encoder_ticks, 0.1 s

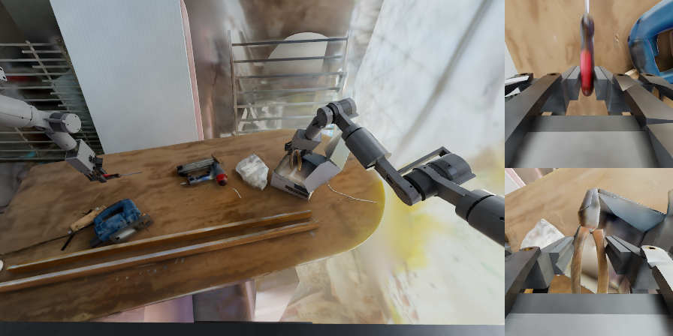R joints 159 -82 -106 -36 19 71 30, 850 -192 176, 48 7 -87, -8 -99 -12, 46. L joints -15 52 -103 62 25 33 73, 742 664 130, 20 5 -98, -95 -24 -21, 17. Torso joints 98. Base. Camera 105 -1 848, 70 1 -72, 1 -100 0
3853,1111,838,1641,2266,2860,2386,46,1878,2639,871,2752,2337,2429,2875,17,98,0,0,2048

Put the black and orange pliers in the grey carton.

3867,1110,808,1692,2256,2810,2431,0,1878,2639,871,2752,2337,2429,2875,0,98,0,0,2048
